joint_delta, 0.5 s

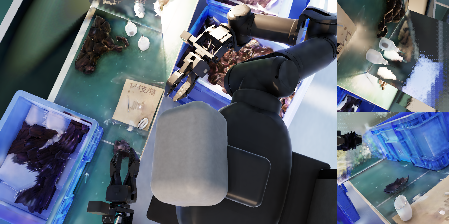R joints 51 -44 -29 -108 -153 68 -19, 206 -216 164, 36 88 -32, -51 -10 -85, 52. L joints 17 54 -22 -130 51 15 -25, 285 10 161, 28 -94 -20, -84 -34 41, 38. Camera 129 35 1084, 7 -21 -98, -94 -33 0

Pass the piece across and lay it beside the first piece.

R590527409506548494499487 L588583605399531613701494
